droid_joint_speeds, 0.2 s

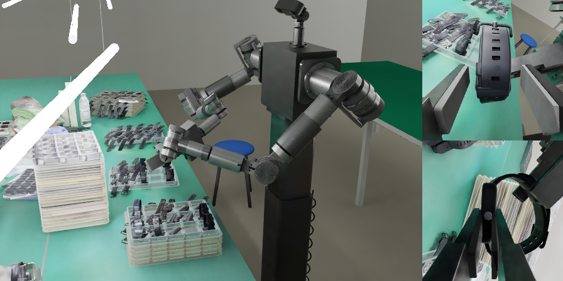R joints 150 -77 -157 -111 9 84 -37, 510 -64 196, 85 27 -45, 39 26 89, 6. L joints -131 -97 122 -66 -76 76 41, 539 -27 217, -16 -90 -41, -91 -2 41, 39. Camera 936 1619 903, -32 -88 -34, -94 34 0

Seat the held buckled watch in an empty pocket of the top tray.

[0.00, 0.00, 0.00, 0.00, 0.00, 0.00, 0.00, 1.00, 0.03, 0.00, 0.03, -0.03, 0.00, -0.04, -0.02, 0.61]
